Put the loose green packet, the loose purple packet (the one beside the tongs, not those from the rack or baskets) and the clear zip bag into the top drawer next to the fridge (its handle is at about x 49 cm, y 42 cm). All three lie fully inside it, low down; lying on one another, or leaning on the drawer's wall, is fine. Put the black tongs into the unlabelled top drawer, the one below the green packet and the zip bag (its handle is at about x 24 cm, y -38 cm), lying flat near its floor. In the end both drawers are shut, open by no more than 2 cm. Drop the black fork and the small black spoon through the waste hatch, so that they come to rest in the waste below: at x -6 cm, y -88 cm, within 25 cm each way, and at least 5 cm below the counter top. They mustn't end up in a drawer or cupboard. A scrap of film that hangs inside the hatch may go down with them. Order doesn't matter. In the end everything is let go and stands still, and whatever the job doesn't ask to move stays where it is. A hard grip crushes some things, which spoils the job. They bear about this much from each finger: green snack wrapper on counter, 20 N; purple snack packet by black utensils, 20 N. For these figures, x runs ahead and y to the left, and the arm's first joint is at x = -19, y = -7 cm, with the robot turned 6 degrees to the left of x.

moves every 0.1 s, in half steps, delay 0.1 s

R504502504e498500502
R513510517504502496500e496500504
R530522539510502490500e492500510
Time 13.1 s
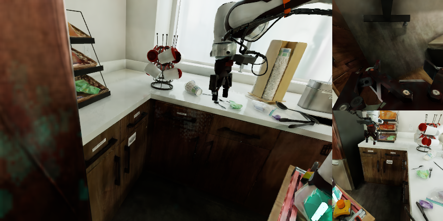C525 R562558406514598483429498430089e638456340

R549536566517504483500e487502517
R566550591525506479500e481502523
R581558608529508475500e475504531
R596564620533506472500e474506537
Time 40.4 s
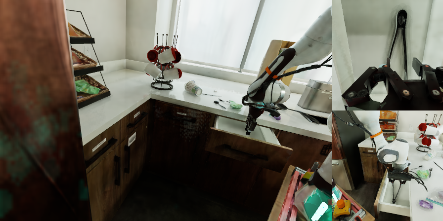C525 R634615452501600499467500406049e638464373

R483414473519504483485
R468428447521504481491
R455454426521504481487
R448472416521504483494
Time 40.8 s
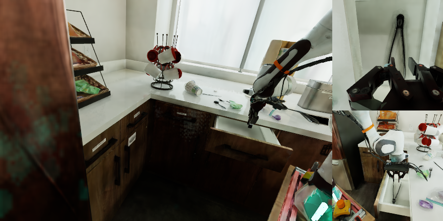C525 R631604448512599507467511406032e639459361

R446486416521506487488
R444494419524504489493
R442496421524504489487
R440494421524504489491
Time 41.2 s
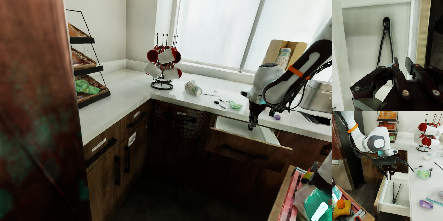C525 R625603435521596516467522408020e638457350

R440494423524504489487
R442494425523504487493
R451510432523504483488
R455526438525504481494
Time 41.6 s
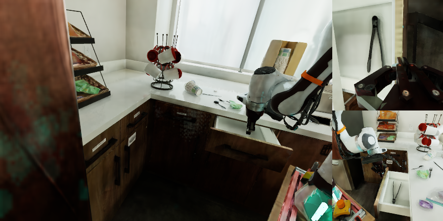C525 R618603424527593524467532411006e636456343

R464552462525504481495
R473574483523504483500
R478586505517504487500
R477594521512504491500
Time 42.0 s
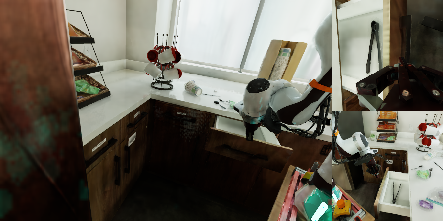C525 R616609417540583538472551418000e632457347

R476580533506504498500
R474566537
R478548539
R482534539
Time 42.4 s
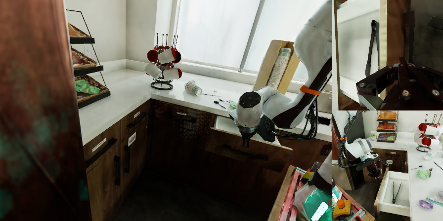C525 R616616421544580540473554421000e630460359

R488526539
R492524538
R501522556500498502500
R510522578504498502500
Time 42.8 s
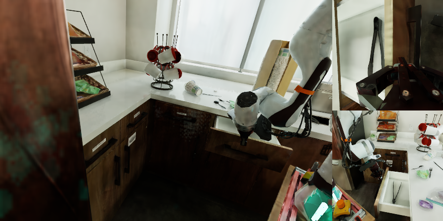C525 R617617426544580540472555421000e630461365

R514522589506498500500
R519522603510500500500
R521522609510500500500
R521522609512502499500
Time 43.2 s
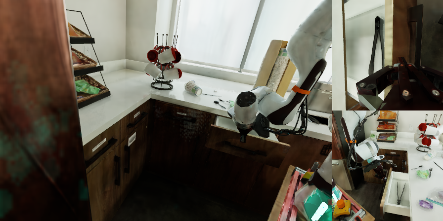C525 R621617437544578544474558423000e631463370

R523522611512502499500
R523522613512502499500
R523522611512500499500
R525522613512500497500
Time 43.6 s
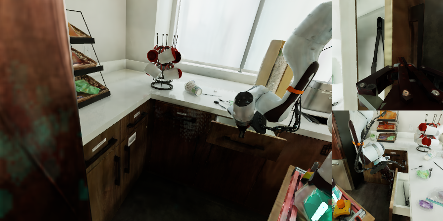C525 R625617449546575548475563426000e632466376

R525522615512500497500
R525524613512500497500
R523524609512500499500
R523524605512500499500
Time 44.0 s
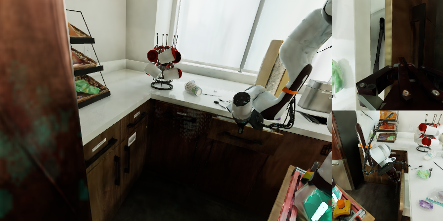C525 R630617464548570552477568430000e634470382

R518524589510500502500
R512524576506500502500
R505524556
R500524540
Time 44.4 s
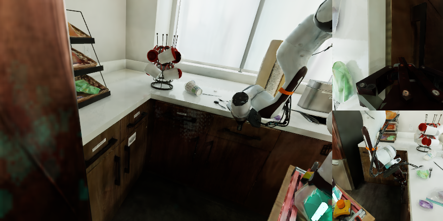C525 R633617473549568555477571433000e635473386

R481514513500498502514
R466504492500496502507
R451492474498496502513
R440478463
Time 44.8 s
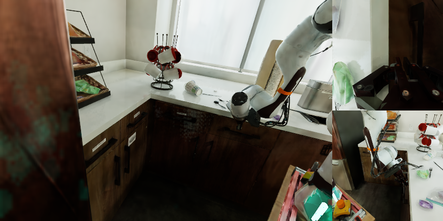C525 R632617474549568555477571434009e634473387

R448480462498498502506
R452478454498498500507
R458480454498498500507
R462484454496500500507
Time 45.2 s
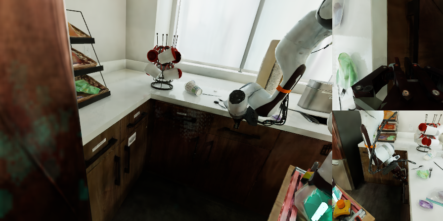C525 R627613471548567556476572434020e633471383

R466488460
R470490465496498500507
R473494469496498500507
R475496471496498500507
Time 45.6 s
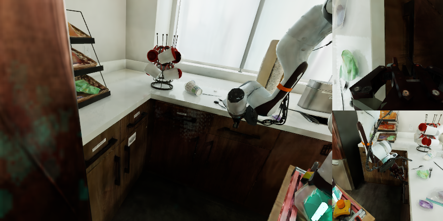C525 R624610467548567556476572435027e632469380

R475496471
R473496471494498500500
R473496473494498500500
R475496475494496500500
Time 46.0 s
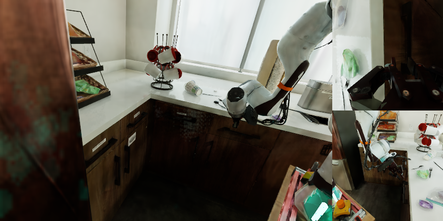C525 R622609465548567556475572435031e631467378

R479500479
R481504481
R483506483
R483508485
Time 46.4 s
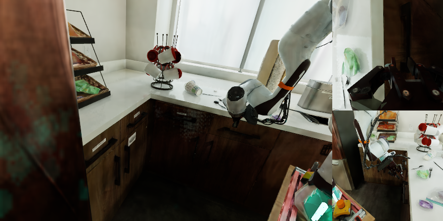C525 R621608464548567556476572435031e631467376

R483508487
R483508487
R483506489
R488506493
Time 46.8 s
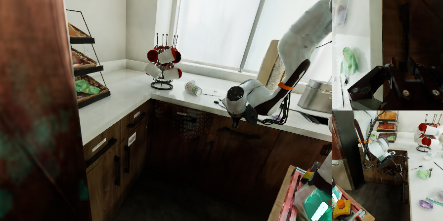C525 R620608463548568556476571434031e631467376

R494504496
hold
hold
hold
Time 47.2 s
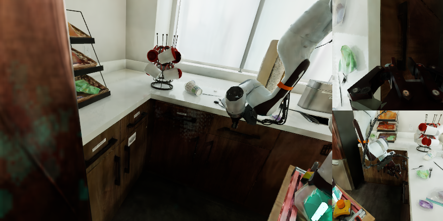C525 R619609462547568556477571433031e630467376

R488504505500498500500e496504504
R452506510496490502500e486508511
R395512521492478502500e471518519
R327518530488464505500e449530532
R265528533484450505500e426544543
R211540525480438503500e402560551
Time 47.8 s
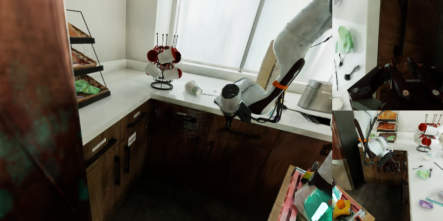C525 R598608463537572559487567427031e625468377

R285542520486454501500e422554546
R258548505486448499500e406566542
R221554479484436499500e387576533
R281546486488450499500e407564526
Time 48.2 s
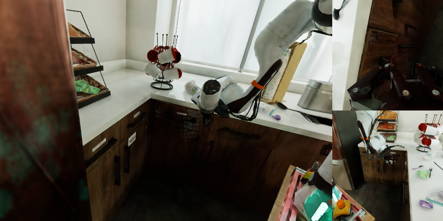C525 R559610461518577561509561421031e613473379

R236546456490440498500e386576511
R200548416492428496500e372586494
R267542435494442498500e396574495
R239542398498436498500e383584477
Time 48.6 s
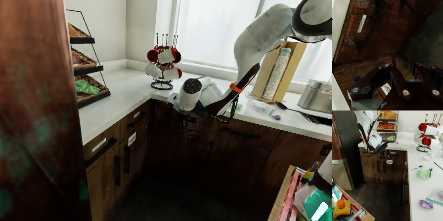C525 R524613450500580560532557424031e601480378

R223542363500426498500e376592460
R289536398500442498500e402578468
R277536364504438498500e398584451
R278534338504434500500e401588439
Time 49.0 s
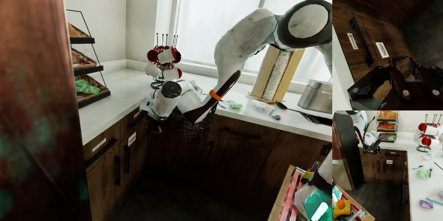C525 R487614428480581556555556438031e586488371

R332530382504450500500e424574453
R337530363508450500500e425576443
R353528363508450502500e433574443
R366526368508452502500e441572445
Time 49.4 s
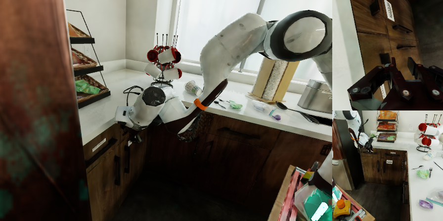C525 R459615400464580548572557460031e576496362

R399526401506464502500e452562456
R438528451506480502500e467548476
R468528491504490502500
R483526515
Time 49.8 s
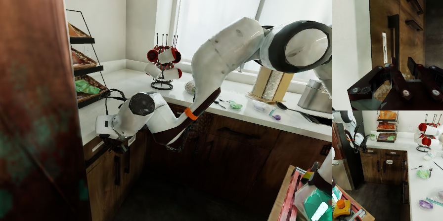C525 R448615385457579544576558471031e571500356

R489524521
R491524516
R490524510
R492524506
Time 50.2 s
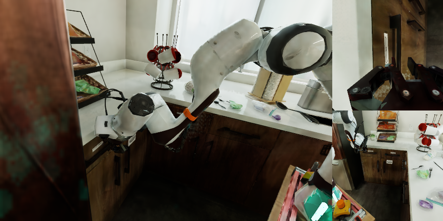C525 R447616387456579544576558472031e570502356

R492516504
R494508502
R496498502
R498494500
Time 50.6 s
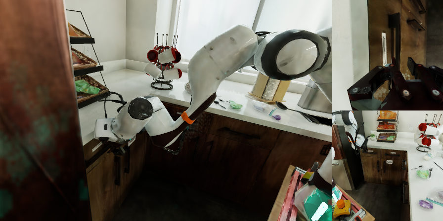C525 R446619388456579543577558473031e569504356

R502494500
R504496500
R504498498
R504498498
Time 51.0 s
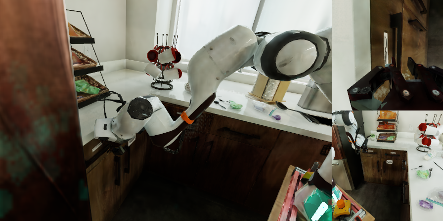C525 R446618388455578544577559474031e569505356

R504498498
R504498498
R506498500
R506498500
R494520510
R483542521
R471562531
R460574536
R458570534
R457562530
